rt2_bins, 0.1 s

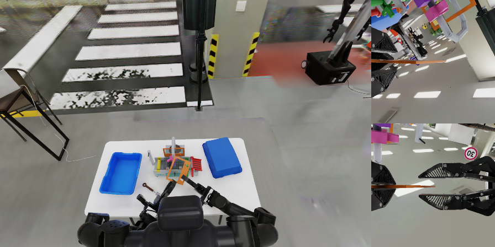R 375 -21 230, 42 75 51, -52 -26 81, 4. L 346 41 232, 73 -62 28, -52 -25 82, 27. Camera -77 -35 1304, 64 -1 -77, -5 -100 -2

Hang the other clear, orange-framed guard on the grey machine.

0 128 128 128 128 128 128 255 130 127 128 128 128 128 191
